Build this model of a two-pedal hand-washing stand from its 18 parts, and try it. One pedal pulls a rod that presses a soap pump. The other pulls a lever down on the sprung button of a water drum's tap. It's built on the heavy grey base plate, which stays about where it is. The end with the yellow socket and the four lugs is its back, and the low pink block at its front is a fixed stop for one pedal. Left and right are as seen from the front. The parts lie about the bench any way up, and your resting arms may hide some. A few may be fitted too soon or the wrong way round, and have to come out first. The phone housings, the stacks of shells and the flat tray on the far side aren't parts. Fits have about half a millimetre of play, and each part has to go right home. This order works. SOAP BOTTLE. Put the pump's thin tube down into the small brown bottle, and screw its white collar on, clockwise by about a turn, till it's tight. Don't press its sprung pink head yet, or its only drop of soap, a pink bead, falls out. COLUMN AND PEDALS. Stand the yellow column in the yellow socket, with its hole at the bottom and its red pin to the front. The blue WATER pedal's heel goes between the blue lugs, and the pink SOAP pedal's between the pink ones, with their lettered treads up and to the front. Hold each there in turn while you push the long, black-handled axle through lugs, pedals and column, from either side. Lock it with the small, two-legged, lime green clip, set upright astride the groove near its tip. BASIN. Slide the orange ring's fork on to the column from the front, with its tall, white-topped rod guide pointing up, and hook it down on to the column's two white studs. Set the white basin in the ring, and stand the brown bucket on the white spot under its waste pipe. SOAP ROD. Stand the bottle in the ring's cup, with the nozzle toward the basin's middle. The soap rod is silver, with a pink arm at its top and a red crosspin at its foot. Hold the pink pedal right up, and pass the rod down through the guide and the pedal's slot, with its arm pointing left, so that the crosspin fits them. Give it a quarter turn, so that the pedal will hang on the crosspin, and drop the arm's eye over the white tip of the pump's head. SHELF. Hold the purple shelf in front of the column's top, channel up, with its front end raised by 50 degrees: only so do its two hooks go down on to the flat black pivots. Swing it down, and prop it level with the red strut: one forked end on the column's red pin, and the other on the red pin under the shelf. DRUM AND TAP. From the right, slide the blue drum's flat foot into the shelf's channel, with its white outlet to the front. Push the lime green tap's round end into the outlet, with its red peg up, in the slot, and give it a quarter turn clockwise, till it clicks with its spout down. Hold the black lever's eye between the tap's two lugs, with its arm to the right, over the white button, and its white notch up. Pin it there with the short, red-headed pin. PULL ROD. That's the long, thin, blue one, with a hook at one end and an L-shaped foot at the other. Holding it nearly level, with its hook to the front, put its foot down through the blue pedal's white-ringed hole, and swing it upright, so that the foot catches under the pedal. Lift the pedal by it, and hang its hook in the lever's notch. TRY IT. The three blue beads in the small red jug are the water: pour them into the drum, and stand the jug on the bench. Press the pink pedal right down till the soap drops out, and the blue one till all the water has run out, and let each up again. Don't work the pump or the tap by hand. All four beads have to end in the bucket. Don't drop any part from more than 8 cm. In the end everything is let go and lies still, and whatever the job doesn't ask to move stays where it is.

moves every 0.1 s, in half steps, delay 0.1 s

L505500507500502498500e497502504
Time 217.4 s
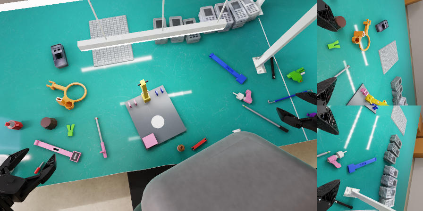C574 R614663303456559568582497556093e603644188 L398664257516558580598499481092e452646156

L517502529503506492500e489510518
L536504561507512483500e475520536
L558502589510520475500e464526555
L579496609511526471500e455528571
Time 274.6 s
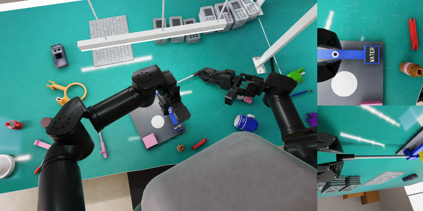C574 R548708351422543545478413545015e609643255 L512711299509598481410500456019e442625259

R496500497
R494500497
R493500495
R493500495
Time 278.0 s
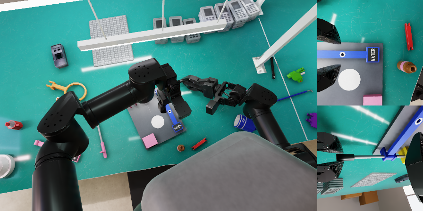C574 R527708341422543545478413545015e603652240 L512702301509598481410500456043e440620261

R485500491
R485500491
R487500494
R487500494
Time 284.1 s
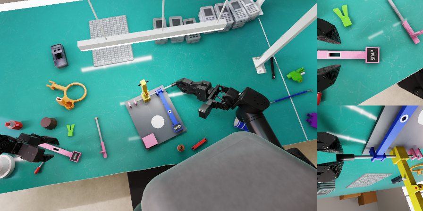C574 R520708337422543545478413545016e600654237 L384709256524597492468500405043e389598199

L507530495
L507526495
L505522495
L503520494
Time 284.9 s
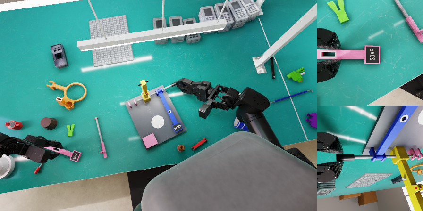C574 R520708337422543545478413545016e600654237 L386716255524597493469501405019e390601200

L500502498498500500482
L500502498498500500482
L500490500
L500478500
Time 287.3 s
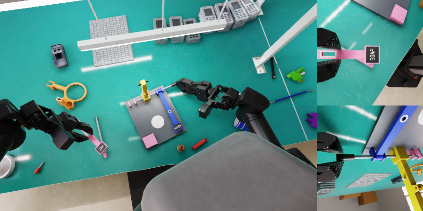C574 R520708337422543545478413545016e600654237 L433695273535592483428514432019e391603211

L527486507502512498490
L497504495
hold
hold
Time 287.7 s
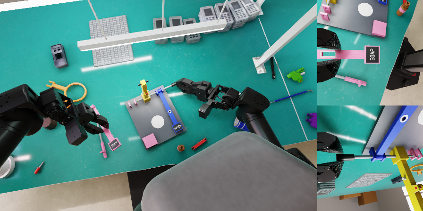C574 R520708337422543545478413545016e600654237 L443690276536591481421519442019e394606218

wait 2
L515510505500502502490e506508511
L552534515496508510490e521530540
L601554524495516519490e546554575
L646558527496522522490e569568595
L662542524499522518490e581568593
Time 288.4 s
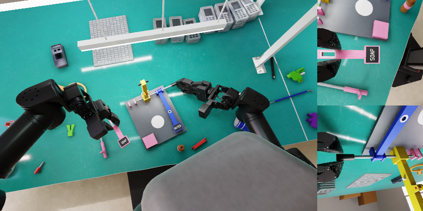C574 R520708337422543545478413545016e600654237 L456697280524594477416509447019e399612227

L648524515502518514490e578556576
L601510505503512509490e555534546
L545504498502506502490e523514518
L509502497
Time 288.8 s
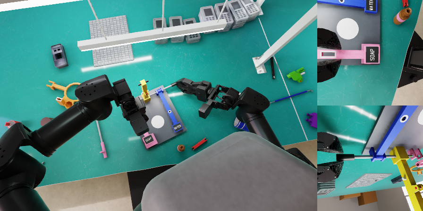C574 R520708337422543545478413545016e600654237 L480702284513596476410502456019e412621241

hold
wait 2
L498506498
L498508498
L500508498
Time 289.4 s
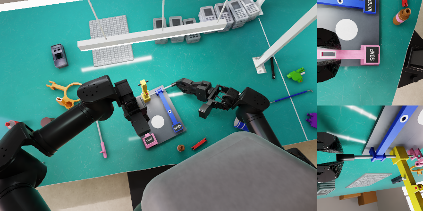C574 R520708337422543545478413545016e600654237 L480702283513596476410501456019e412622241

hold
hold
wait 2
L500504500
L500508500
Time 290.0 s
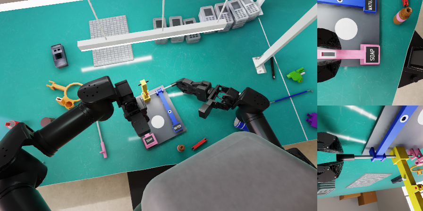C574 R520708337422543545478413545016e600654237 L480703283513596476410501456019e413622241

L500510500
L500510500
L500510500
L500508498
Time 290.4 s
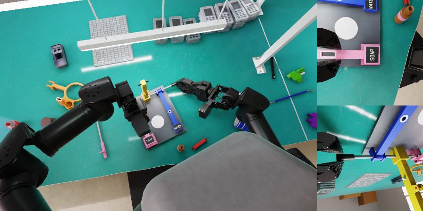C574 R520708337422543545478413545016e600654237 L480705283513596476410501456019e413622241

L500506498
L500506500
L500508500
L500508500
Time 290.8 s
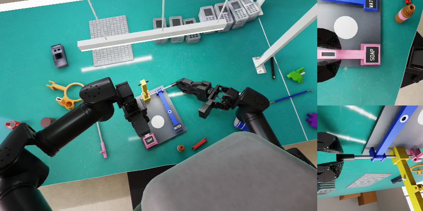C574 R520708337422543545478413545016e600654237 L480706283513596476410501456019e413623241

L500508500e501494506
L502508500e501494506
L500506502
L500506502
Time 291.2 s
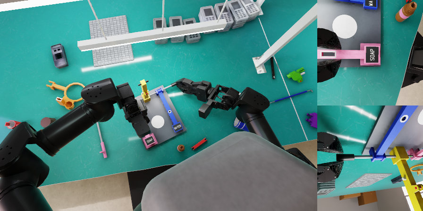C574 R520708337422543545478413545016e600654237 L480708283513596476410501457019e414622241

L500506502
hold
hold
hold
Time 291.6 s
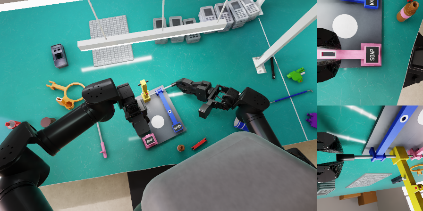C574 R520708337422543545478413545016e600654237 L480709283513596476410501456019e414623242

hold
R494500499
R489500496
R485500493
R489500494
R490500496
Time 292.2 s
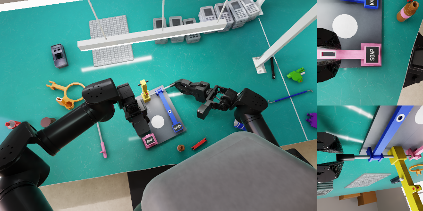C574 R518708336422543545478413545016e599654236 L480709283513596476410501456019e414623242

R490500496
R489500496
R492500497
R492500497
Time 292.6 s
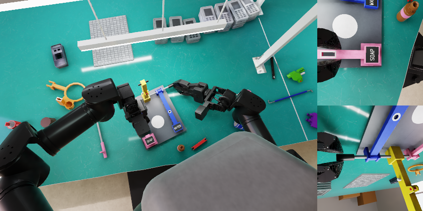C574 R516708336422543545478413545016e599655235 L480709283513596476410501456019e414623242

R492500497e510496500
R494502499e512496502
R492500497
R494500497
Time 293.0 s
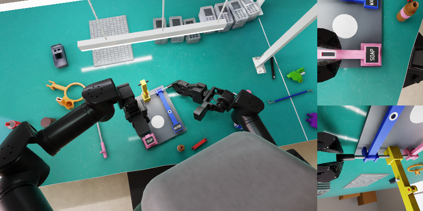C574 R515708335422543545478413545016e599654235 L480709283513596476410501456019e414623242

R492500497
R492500497
R492500497
R492502497
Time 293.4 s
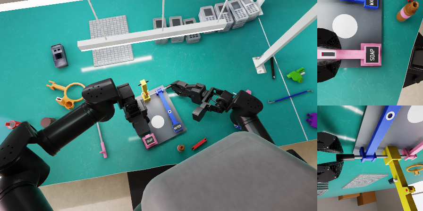C574 R513708334422543545478413545016e599655235 L480709283513596476410501456019e414623242

R492502497
R496500499
Re508496501
Re510496502
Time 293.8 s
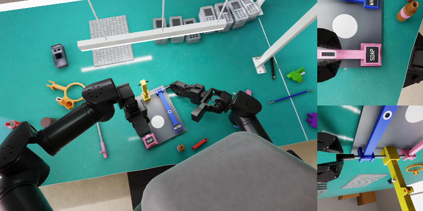C574 R512708334422543545478413545016e598655234 L480709283513596476410501456019e414623242

hold
hold
hold
L500500500500500500525
L500500500500500500525
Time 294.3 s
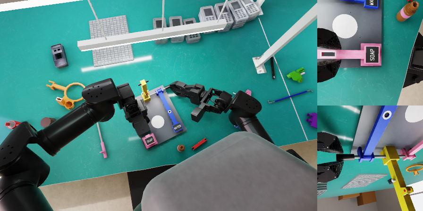C574 R512708334422543545478413545016e599655234 L480709283513596476410501456020e414623242

L500500500500500500522
L500500500500500500509
R500500500 L498492502
R496500499 L497486504
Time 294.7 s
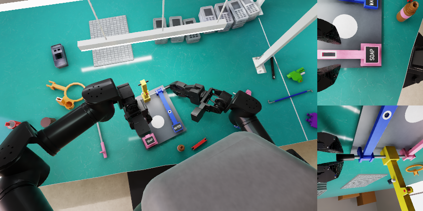C574 R512708334422543545478413545015e599654235 L480709283513596476410501456043e414623242

R494500497 L497480506
R494500497 L496480510
R494500497 L496482510
R494500497 L497488506
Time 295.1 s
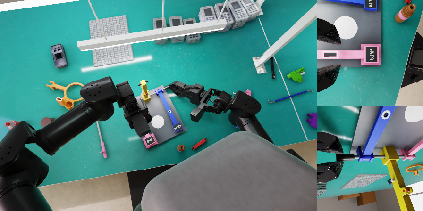C574 R512708334422543545477413545015e599655234 L480706284513596476410501457043e413622242

R494500497 L497488506
R494500497 L495486505
R494500497 L495486507
R494500497e508496503 L497488506
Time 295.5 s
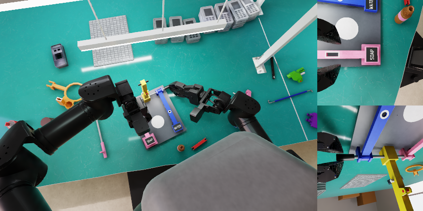C574 R511708333422543545477413545015e599655234 L480704284513596476410501457043e413621242

R494500497e510496504 L497488506
R496500497 L497488506
R496500497 L497488506
L497490506
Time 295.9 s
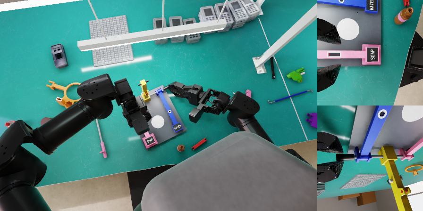C574 R510708333422543545478413545015e600654234 L480703284513596476410501457043e413620242

R496500497 L497490506
R496500497 L495488505e495484507
R496500497 L497490504e495484507
R494500497 L495496503
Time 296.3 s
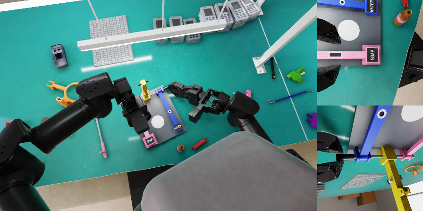C574 R510708333422543545478413545015e600654234 L480701285513596476410502457043e412619243

R492500497
R490500496
R489500494
R491500494
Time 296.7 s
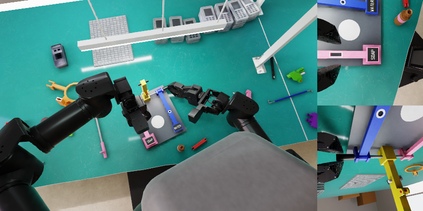C574 R510708333422543545478413545015e600654234 L479701285513596476410501457043e412618243

R491500494
R492500497
R492500497
R493500495
R493500495
R492500497
R492500497
R492500497
R492500497
R492500497
R492500497
R492500497
R496500497
R498500500
hold
R498500500500500500526
R498500500500500500526
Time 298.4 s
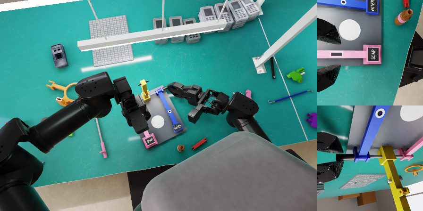C574 R509708333422544545478413545016e599655234 L479701285513596476410501457043e412618243

R500500500500500500522
R502500500500500500509
hold
hold
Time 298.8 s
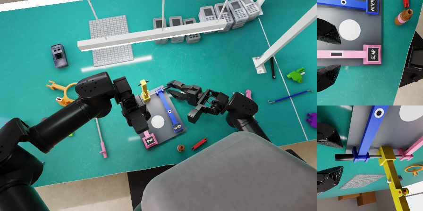C574 R509708332422543545478413545040e600654234 L479701285513596476410501457043e412618243

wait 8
R515492493e512498488
R543478477e534492467
R547474474e541488462
R527488484e522492477
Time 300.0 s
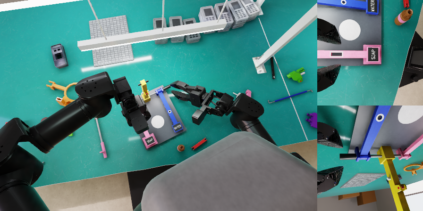C574 R514705330422543545478413545040e603654231 L479701285513596476410501457043e412618243

R505498493
hold
hold
hold
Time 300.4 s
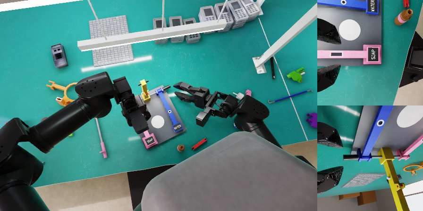C574 R516704329422543545478413545040e605653229 L479701285513596476410501457043e412618243

hold
R504500503498502500500e500500498
R521502510494506499500e505498497
R545502520488512498500e513494496
R569504526480518497500e521490496
R585502527474520498500e527488495
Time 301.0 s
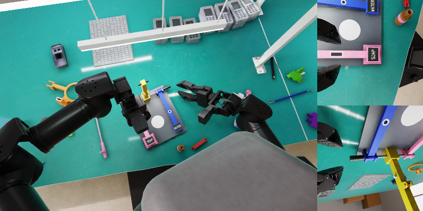C574 R522705331425548546480417552040e607652228 L479701285513596476410501457043e412618243

R594502518469522501500e529486495
R602500511463522502500e534482494
R600496497459518503500e536480494
R593484488456516507500e538478494
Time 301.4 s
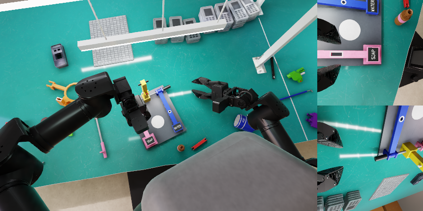C574 R539706333431557544488431571040e612650227 L479701285513596476410501457043e412618243

R584478474454514510500e538476494
R572468462455508513500e536476494
R558458449457502515500e536476494
R546448445458500517500e534474494
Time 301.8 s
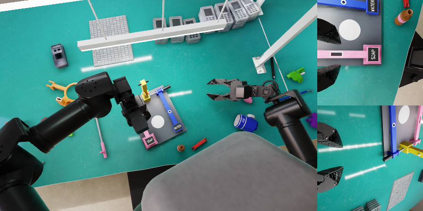C574 R557700326429565526500462593040e620645226 L479701285513596476410501457043e412618243

R534440443460496519500e531476495
R526438444464492518500e527478499
R519440448471492517500e523480498
R514444454477492514500e519482497
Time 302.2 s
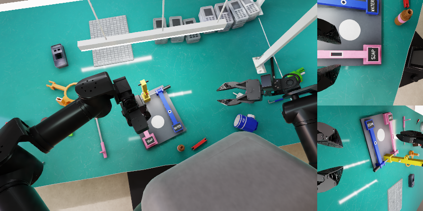C574 R563688313419559505499490599040e626640226 L479701285513596476410501457043e412618243

R510458465484492511500e514486498
R505474481491496507500e508492501
R503492494e504498501
hold
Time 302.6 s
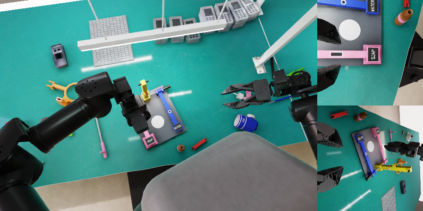C574 R564681307415553496495500600040e628638225 L479701285513596476410501457043e412618243

hold
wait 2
L503502492497496495500e495504493
L513512474489482480500e485512471
L519520450482464464500e470520440
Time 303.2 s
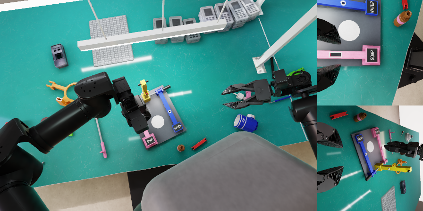C574 R564680307415553496495500600040e628638225 L480701284518595475411504454043e411619241

L511522439474448453500e457522409
L499514447473432447500e452516390
L471508469474418449500e450502376
L433502488477410457500e451482374
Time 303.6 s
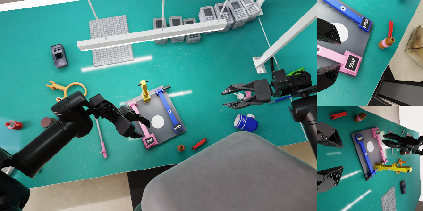C574 R564680307415553496495500600040e628638225 L484702275561576478444522420043e403621223

L395502508481406468500e456462381
L362500521487410480500e461446396
L344500522492418490500e470436418
L347502518494432499500e476438439
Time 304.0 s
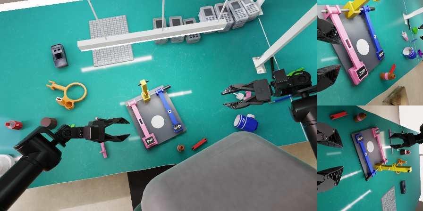C574 R564680307415553496495500600040e628638225 L462701280578559519511518402043e394614201

L376500511498452502500e484450463
L424500505498472502500e491468480
L468502498498490502500e497488491
L494502499
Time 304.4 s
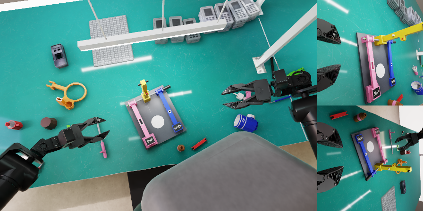C574 R564680307415553496495500600040e628638225 L441701282569560541540516410043e391605194

hold
hold
hold
L502500498500496498500e501500496
L504496499502486490500e499498492
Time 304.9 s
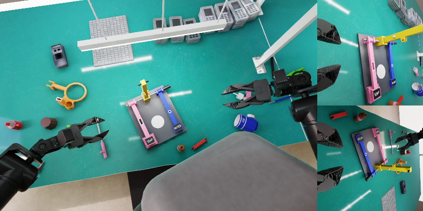C574 R564680307415553496495500600040e628638225 L441701283568560542541516410043e391605193

L502492498503472482500e501496484
L491492494502458476500e500492478
L471496491500444474500e500490474
L441504488498432475500e500486474
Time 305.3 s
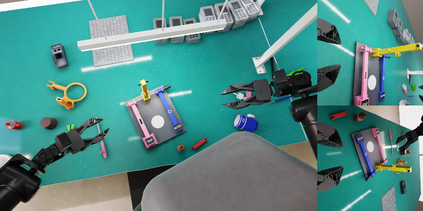C574 R564680307415553496495500600040e628638225 L439698284563549560564512424043e391604190

L413516473494426479500e500484474
L386528456489422484500e500482478
L371538437485424491500e499480482
L371542423482428497500e498482486
